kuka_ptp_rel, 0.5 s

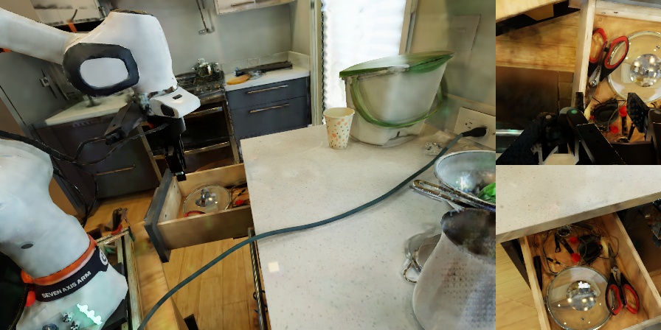R joints 1 -46 5 -167 13 121 15, 284 59 86, -3 12 -99, 29 95 11, 44. Camera 229 -506 373, 34 80 -49, 87 -46 -16

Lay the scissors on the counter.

PTP_REL {A1 3.45, A2 7.80, A3 6.76, A4 -1.27, A5 6.32, A6 10.50, A7 10.16}
GRIP(21.8)
